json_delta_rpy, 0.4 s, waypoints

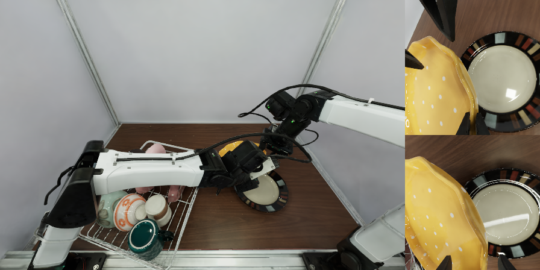R 294 -225 176, 17 23 -96, -36 -89 -28, 43. L 230 -161 150, 51 -56 -65, -86 -28 -43, 5. Camera -87 6 582, 77 0 -63, 0 -100 0

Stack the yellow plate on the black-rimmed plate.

{"right": {"position": {"x": -3.5, "y": 0.6, "z": -13.5}, "rotation": {"roll": -0.7, "pitch": 0.9, "yaw": -1.0}, "grip": 0.15}, "left": {"position": {"x": 0.8, "y": 1.0, "z": -1.2}, "rotation": {"roll": 0.1, "pitch": 0.1, "yaw": 0.1}, "grip": 0.00}}
